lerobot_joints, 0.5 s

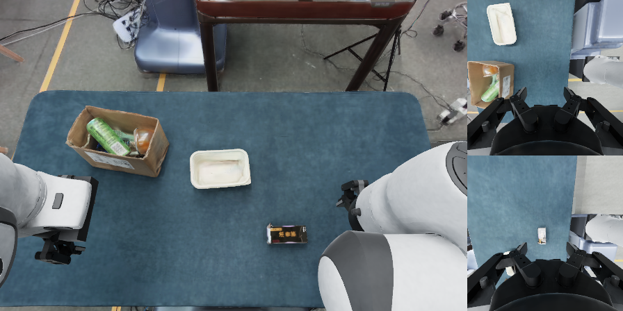R joints 1 -41 0 -154 -1 113 44, 331 -247 320, 1 -1 -100, -100 -3 -1, 85. L joints 0 -40 1 -153 1 112 45, 330 256 321, -1 0 -100, -100 0 1, 82. Camera 248 -31 867, 39 0 -92, 2 -100 0
{"right_j1.pos": 0.9, "right_j2.pos": -41.3, "right_j3.pos": -0.2, "right_j4.pos": -153.6, "right_j5.pos": -0.6, "right_j6.pos": 112.9, "right_j7.pos": 44.4, "right_grip.pos": 100, "left_j1.pos": 0.2, "left_j2.pos": -40.5, "left_j3.pos": 0.9, "left_j4.pos": -152.8, "left_j5.pos": 0.6, "left_j6.pos": 112.0, "left_j7.pos": 45.5, "left_grip.pos": 97}

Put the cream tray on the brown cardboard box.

{"right_j1.pos": -3.2, "right_j2.pos": -42.6, "right_j3.pos": -6.0, "right_j4.pos": -154.3, "right_j5.pos": -4.8, "right_j6.pos": 112.4, "right_j7.pos": 37.5, "right_grip.pos": 100, "left_j1.pos": -2.8, "left_j2.pos": -33.6, "left_j3.pos": -4.1, "left_j4.pos": -154.9, "left_j5.pos": -2.6, "left_j6.pos": 123.7, "left_j7.pos": 38.9, "left_grip.pos": 47}
